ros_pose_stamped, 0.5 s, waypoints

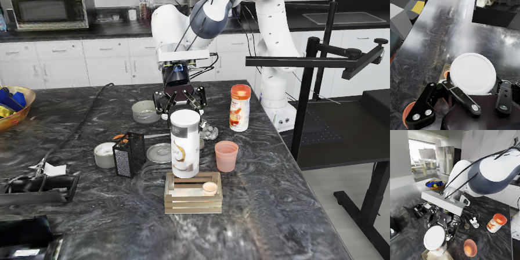R 486 538 233, -5 69 -72, 99 10 2, 78. Camera 606 1318 685, -16 -85 -51, -98 19 -1
pose: {position: {x: 0.4857, y: 0.5382, z: 0.2332}, orientation: {x: -0.619, y: -0.690, z: -0.259, w: 0.272}}
gripper: {position: 0.0777}

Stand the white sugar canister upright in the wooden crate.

pose: {position: {x: 0.4973, y: 0.5676, z: 0.2404}, orientation: {x: -0.634, y: -0.672, z: -0.264, w: 0.277}}
gripper: {position: 0.0371}
